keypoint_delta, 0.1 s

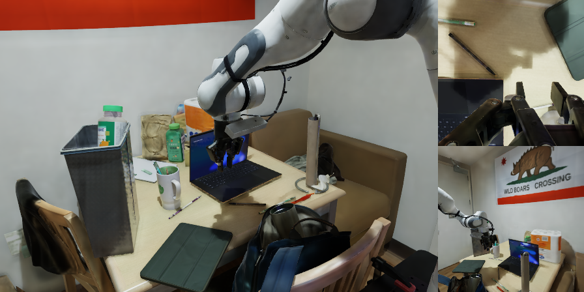R 2 410 866, -6 100 7, -78 0 -63, 36. Camera 621, -2 36 93, 100 4 0

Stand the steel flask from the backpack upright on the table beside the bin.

R531499474496499501506500503
